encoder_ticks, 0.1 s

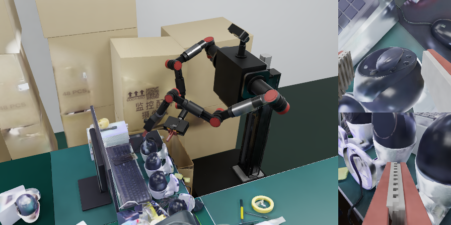R joints -18 106 102 73 -24 -66 -16, 465 41 136, 71 63 -30, 66 -75 0, 0. L joints -136 -121 122 -57 3 83 3, 592 14 205, 41 -24 -88, -71 -69 -14, 48. Camera 957 1411 1335, -28 -78 -56, -94 34 0
1843,3257,3206,2884,1779,1293,1862,0,506,670,3435,1397,2077,2991,2087,48

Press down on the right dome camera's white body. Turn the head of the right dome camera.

1844,3258,3209,2883,1779,1294,1864,0,501,681,3456,1399,2057,2987,2070,46
